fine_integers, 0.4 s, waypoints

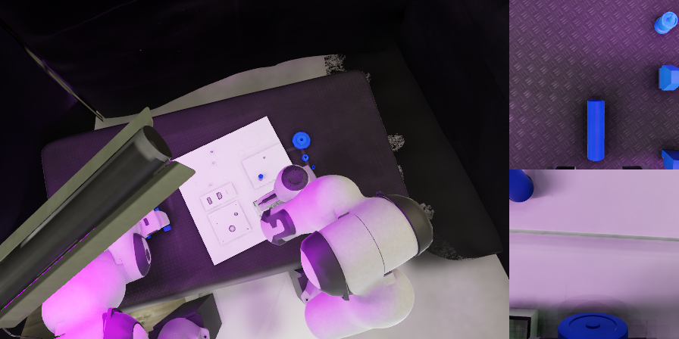R 331 -215 41, 1 0 -100, 18 -98 0, 32. L 353 256 74, 0 0 -100, 13 -99 0, 24. Camera 194 -61 1257, 20 -7 -98, -32 -95 0
33142,-21534,4067,-31248,-2867,-135,3205,35276,25631,7391,31340,2090,-27,2396

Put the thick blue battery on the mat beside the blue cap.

33935,-20129,13793,-29211,-2437,155,0,36746,21931,10535,28577,1754,127,5614
